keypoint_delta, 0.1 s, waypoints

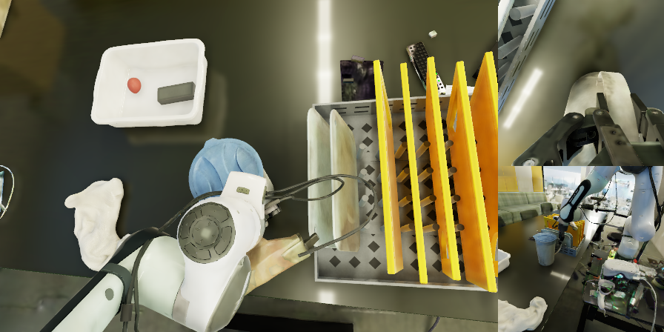R -154 703 69, -4 99 13, -87 3 -50, 27. Camera 906, -23 94 26, 97 24 0

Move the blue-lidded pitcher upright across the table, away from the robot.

R499484491475502486523499513
